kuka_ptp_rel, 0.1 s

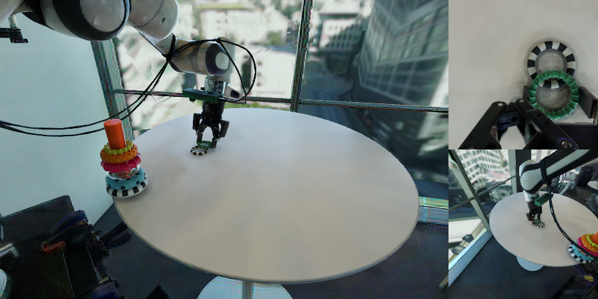R joints 12 57 8 -66 -7 101 5, 631 193 14, -35 -12 -93, -29 96 -1, 62. Camera 213 -453 415, 54 69 -48, 79 -61 0

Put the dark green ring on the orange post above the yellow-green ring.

PTP_REL {A1 0.02, A2 -0.69, A3 -0.04, A4 -0.33, A5 0.09, A6 -0.35, A7 0.03}
GRIP(21.4)
